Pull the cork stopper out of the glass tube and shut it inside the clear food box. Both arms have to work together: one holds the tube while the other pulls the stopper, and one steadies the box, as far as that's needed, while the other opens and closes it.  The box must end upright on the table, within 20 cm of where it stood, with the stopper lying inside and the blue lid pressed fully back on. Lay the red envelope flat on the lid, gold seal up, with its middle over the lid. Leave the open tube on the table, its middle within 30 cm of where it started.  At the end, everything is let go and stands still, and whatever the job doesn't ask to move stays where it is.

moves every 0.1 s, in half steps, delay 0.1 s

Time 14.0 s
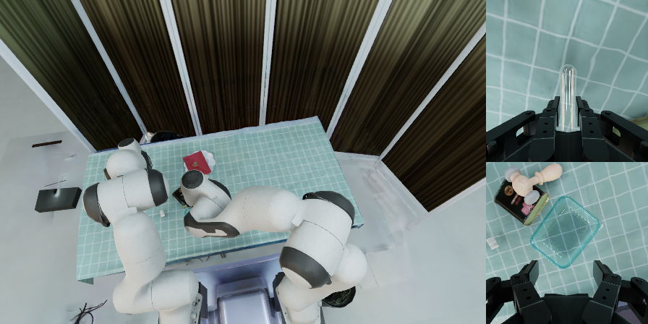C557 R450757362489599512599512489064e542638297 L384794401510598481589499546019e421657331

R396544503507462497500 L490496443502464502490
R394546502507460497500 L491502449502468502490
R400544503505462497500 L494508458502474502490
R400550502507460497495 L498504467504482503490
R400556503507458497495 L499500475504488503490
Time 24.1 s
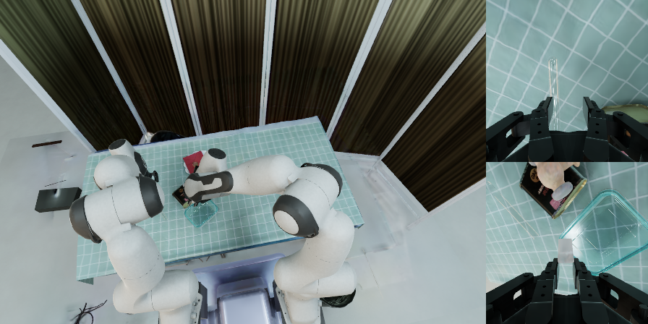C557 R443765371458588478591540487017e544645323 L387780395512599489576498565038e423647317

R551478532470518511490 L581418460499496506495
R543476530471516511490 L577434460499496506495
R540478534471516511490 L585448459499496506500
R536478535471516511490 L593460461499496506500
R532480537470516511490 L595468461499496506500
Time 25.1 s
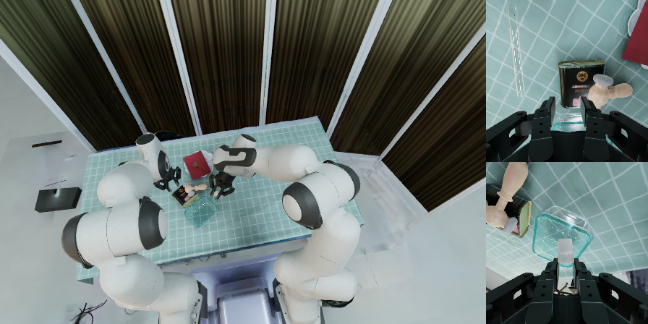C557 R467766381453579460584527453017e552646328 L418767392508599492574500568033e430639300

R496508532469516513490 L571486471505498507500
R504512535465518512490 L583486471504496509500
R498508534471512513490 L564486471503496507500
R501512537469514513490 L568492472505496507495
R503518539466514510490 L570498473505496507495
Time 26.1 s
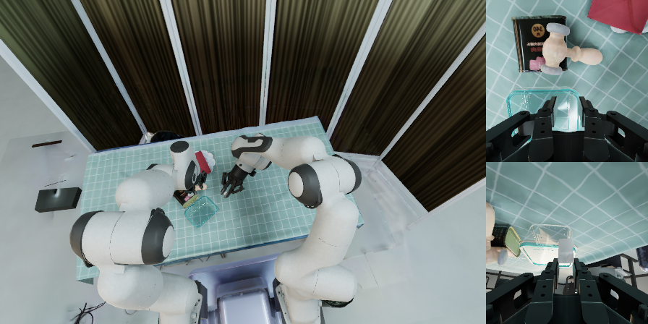C557 R477774386444563446572504431017e560657343 L447770390504600497572499569028e435638296

R489516528484502507490 L527520485503496507500
R483504523492500509490 L518524489503496507500
R482496521497498507490 L518528489503496507500
R484492519497498506490 L518528489501498506500
R485492517497498506490 L518526489501498506500
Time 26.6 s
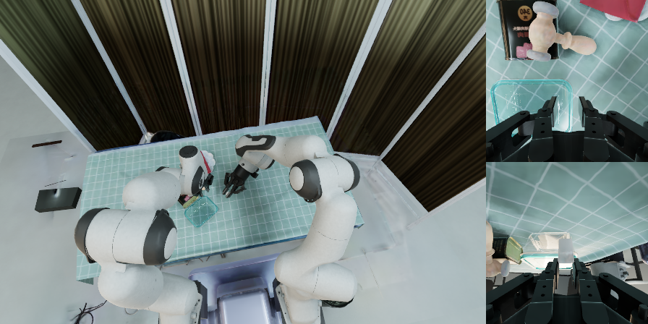C557 R478778388442558443570499428017e562662348 L453773388503600499571498570028e437639297

R485496515499498506490 L516522491501498506500
R488502512499498506490 L514518490501498506500
R491504506 L514518490501498506500
R496504501 L512516490501498506500
L510512490501498506500
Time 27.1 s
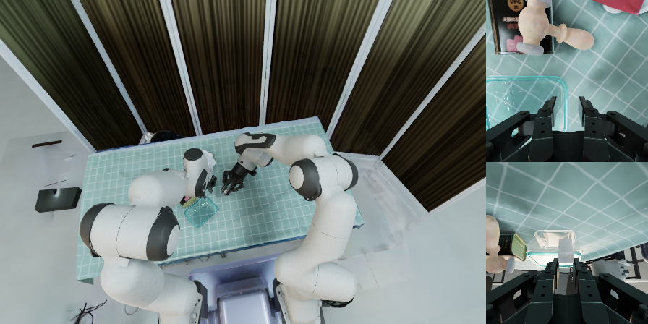C557 R476777391441556442570500429017e562664350 L456777388503600499571499570028e438639300

R502496498 L506510491501500506500
R504494499 L502506490
R504494499 L500504492
R504494499 L500502492
R507496497 L500502492
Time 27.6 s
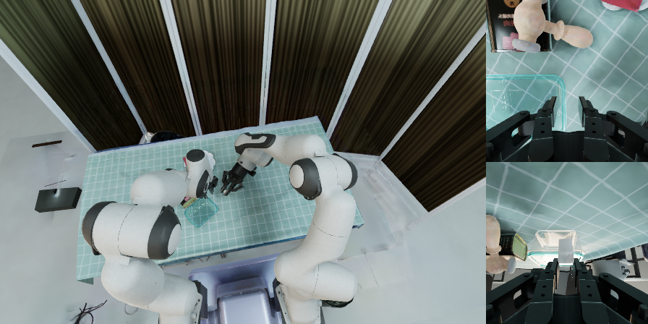C557 R476778391441555441570500429017e562665351 L457778388502600500571499570028e438640301

R507496497 L500502492
R505498497 L500502492
R503498496 L497500495
R503498494 L494498497
R503498494 L494496501
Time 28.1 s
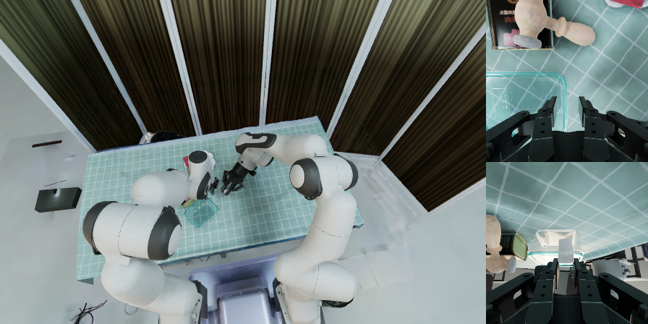C557 R476778391441555441570500429017e563665351 L458779387500600500571500570028e438640301

R503498494 L496496501
R503498494 L498496500
R503498496 L502496500
R503500496 L502496498
L502496498
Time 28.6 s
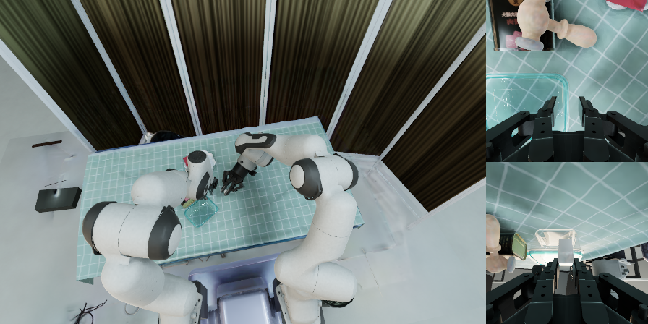C557 R476777391441556441571500429017e562664350 L457779387500600500571500571028e438640301

L500496500
L500496500
L498496500
L498496500
L498496500
hold
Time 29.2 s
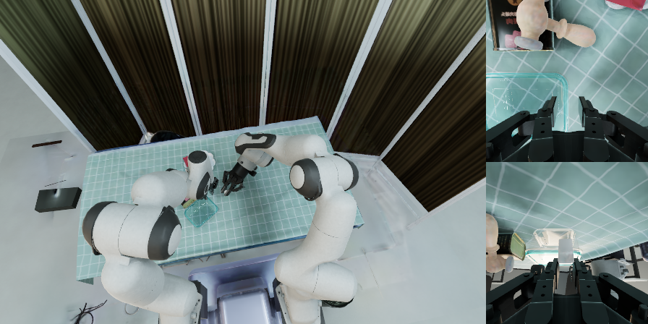C557 R476777390441556441571500429017e562664350 L457778387500600500571500570028e438640301

hold
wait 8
L498512498
L496524497
L494532499
L493534503
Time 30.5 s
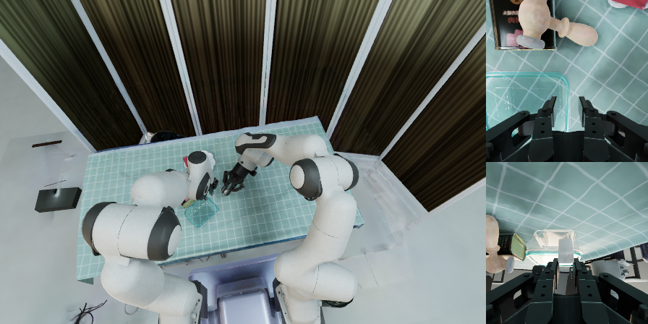C557 R477777390441556442571500429017e562664350 L457779386500600499571501570028e438640300

L495536507
L498538510
L500538512
L499540514
L501538514
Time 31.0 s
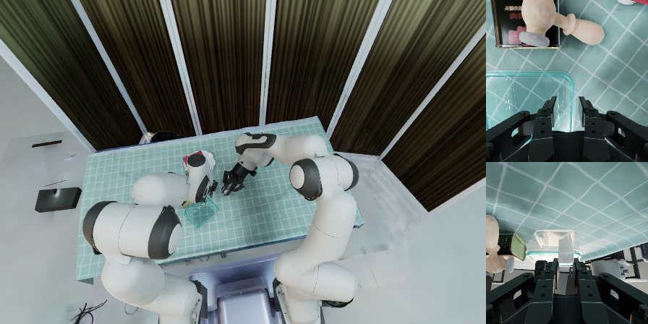C557 R477777390441556442571500429017e562664350 L456782385500600500571501571028e438640301

L501538516
L501534514
L501528516
L501524516
L501522516
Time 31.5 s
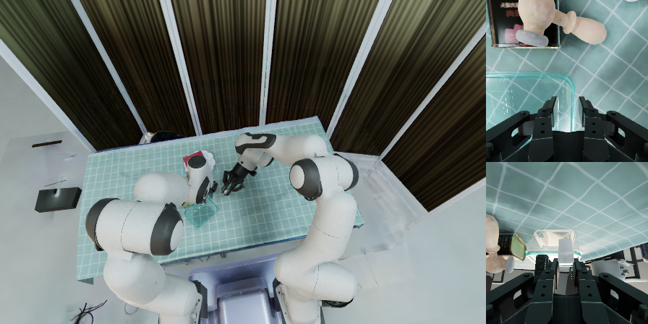C557 R477777390441556442571500429017e562664350 L456784385499600500571501571028e439641303

L501522516
L501522516
L501520514
L500516512
L502508511
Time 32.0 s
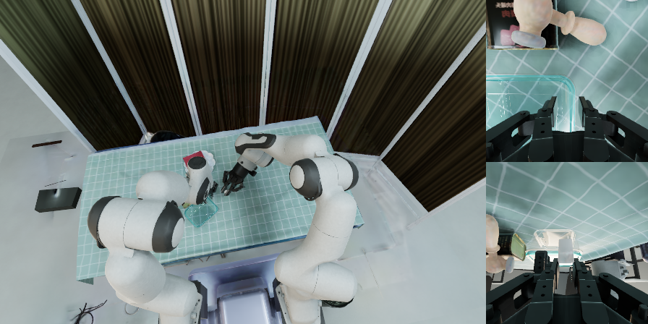C557 R476777390441556442571500429017e562664350 L456786385500600500571500570028e439641305

L502504509
L501506504
L502506502
L502506502
L502506502
L502506502
L502502502498498500491
L502500502498498500491
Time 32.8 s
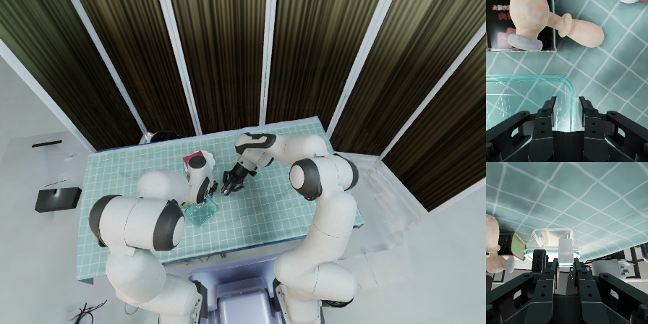C557 R476777390441556442570500429017e562664350 L456786386500600500571500570027e439642306

L502500502498498500473
L500502498498498500481
L500502498498500500483
L501502494498500500491
L501502494498500500491
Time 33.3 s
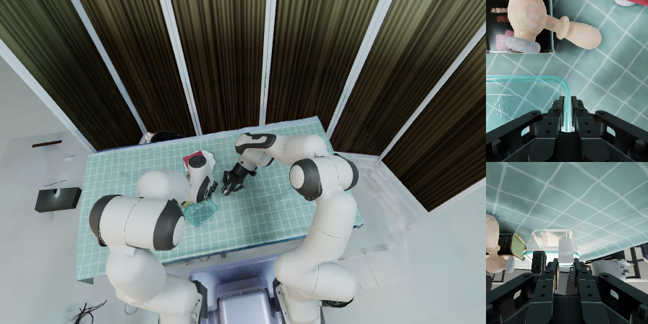C557 R476777390441556442570500429017e562664350 L456786387500600501571500570009e439642306

L501502494498500500491
L501502494
L501502494
L501502494
L501502494
R487508492 L498496491501500496491
R475516479 L496488491505500493491
R477516479 L496488489505498493491
R475518473 L494484487508498491491
R477518471 L495480485512500492491
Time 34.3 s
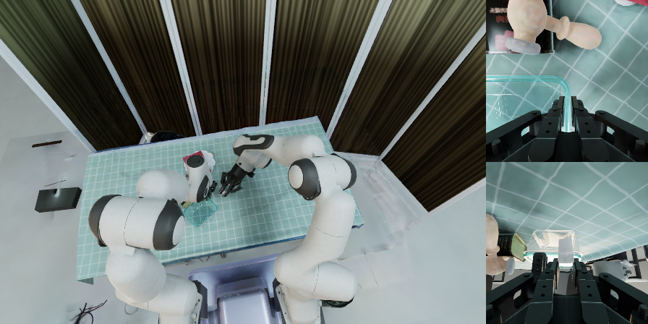C557 R473779389441556442570500429017e561665351 L456786387502600501571498570009e439642306

R479516472 L493476484512500492491
R486512475 L493476482511500494491
R488508477 L493474482511500494491
R490506480 L495472485511500494491
R490506480 L495470485511500494491
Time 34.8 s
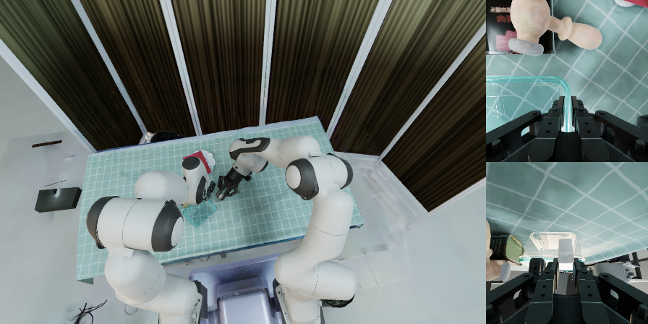C557 R470782386441556441571500429017e559666352 L455785387506600503571494570009e439641305

R488506479 L495470485511498494491
R486508479 L495470485513498494491
R486506479 L497470485513500496491
R491504482 L497470485511500496491
R495502485 L499472486509500498491
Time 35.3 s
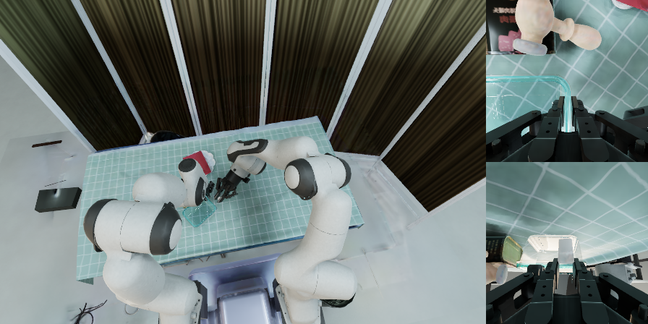C557 R468784384441556442570500429017e558666352 L455784386509599506570490570009e438640303

R498498489 L498474487509500498491
R500498490 L500474490508500500491
R500496492 L500474490508500500491
R500496492 L500474490508500500491
R500496492 L501474492506498499491
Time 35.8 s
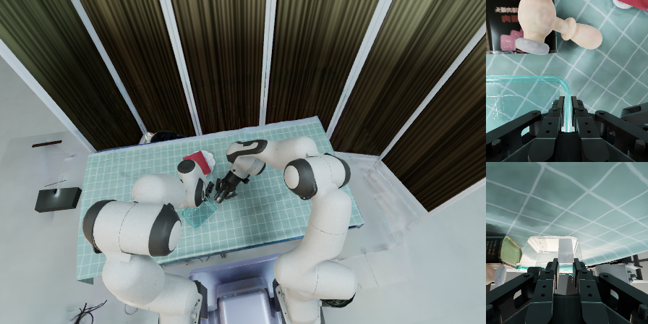C557 R467784383441556442571500429017e558666352 L454784385509599506571489570009e438640302

R501496492 L501476496506498499491
R505496497 L504478503
R506496499 L503486507
R506496501 L503494507
R504498501 L503502505
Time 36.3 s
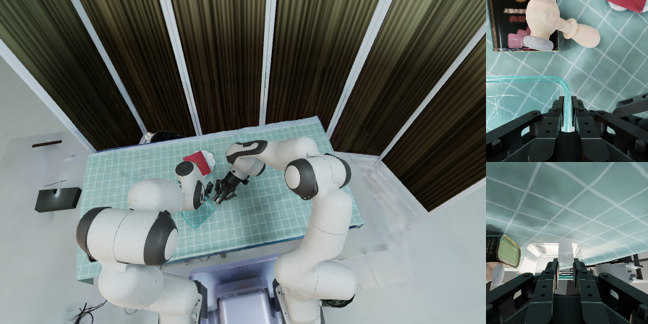C557 R467784382441556442570500429017e559666352 L454780384509599510571486570009e437639297

L502506502
L502508502
L502508502
L502508502
L502508502
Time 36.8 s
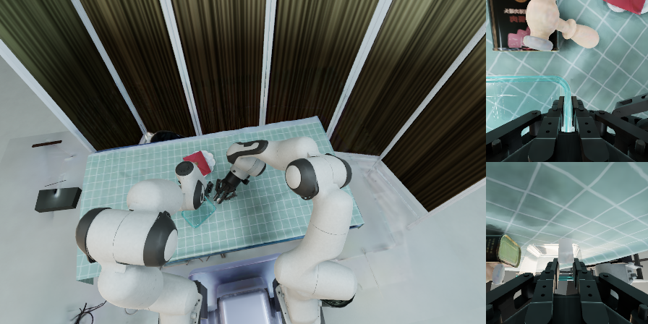C557 R467784382441555442570500429017e559666352 L454780384509599510570486570009e437639297

L500508502
L500508502
L499506504
L499504504
L501502506
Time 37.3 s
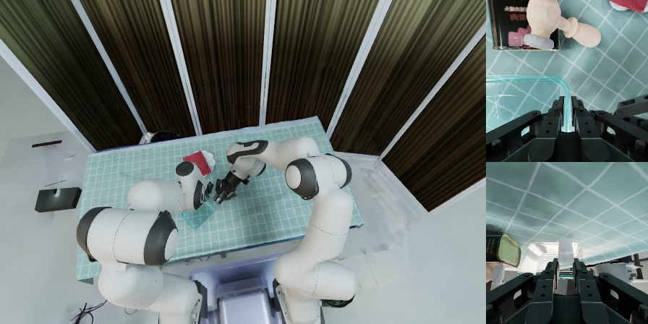C557 R467784382441555442570500429017e559666352 L454781384509599509570487570009e437639297

L500500508
L500498508
L501498506
hold
hold
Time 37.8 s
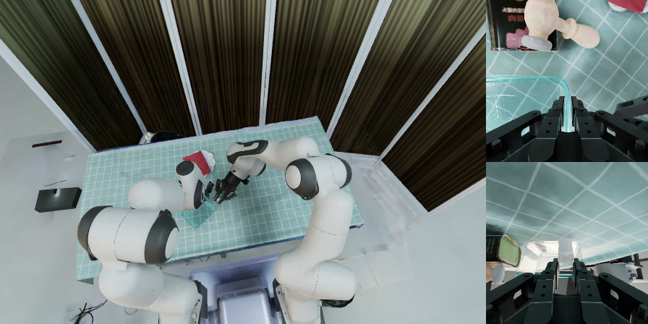C557 R467784382441556442570500429017e559666352 L455781385509599509570487570009e437639298

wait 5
R499498496
R498496491
R492496488
R488498488
R486498487
R482500488
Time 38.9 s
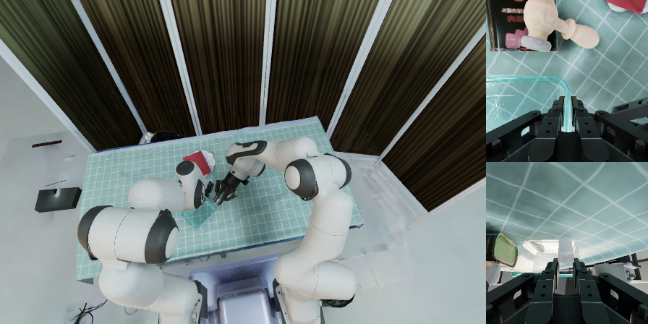C557 R467784381442556441571500430017e558665351 L455781385509599510570487570009e437639298

R485498491
R489498496
R492496499
R492496499
R492496499
R492496499
R492496499
